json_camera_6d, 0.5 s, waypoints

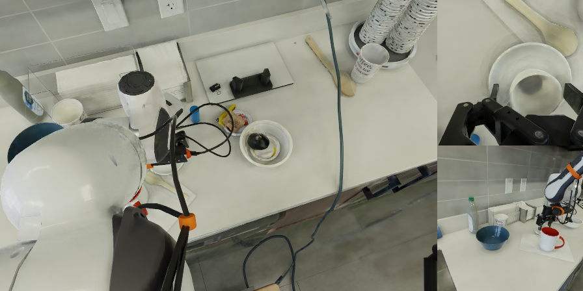R -159 24 881, 0 42 91, -99 12 -6, 84. Camera 846, 0 -42 -91
{"arm": {"position": [-0.159, 0.024, 0.881], "rotation": [0.130, 0.898, -0.421, -0.992, 0.117, -0.056], "gripper": 0.084}}

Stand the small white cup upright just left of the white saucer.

{"arm": {"position": [-0.160, 0.024, 0.877], "rotation": [0.129, 0.899, -0.419, -0.992, 0.115, -0.057], "gripper": 0.084}}
